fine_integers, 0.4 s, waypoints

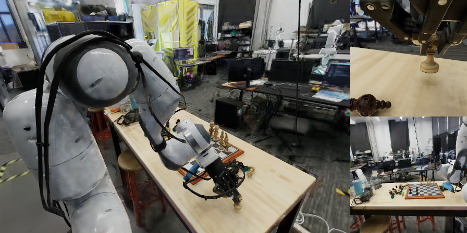R 363 -245 61, -10 -71 -69, -99 13 1, 21. Camera -116 -311 611, 75 50 -43, 54 -84 -5
36306,-24530,6112,16215,-18323,6815,2050

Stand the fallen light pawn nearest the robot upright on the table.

35778,-24615,5842,15794,-18466,7012,17
